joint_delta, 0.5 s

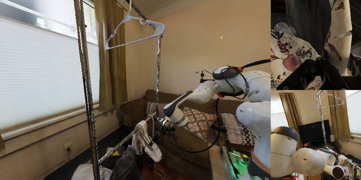R joints 98 -63 -125 -139 14 172 -72, 505 -10 286, 38 67 -64, -39 74 55, 34. Camera 265 509 801, 59 -79 -18, -80 -59 0

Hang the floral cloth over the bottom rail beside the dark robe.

R501502501500500500500466
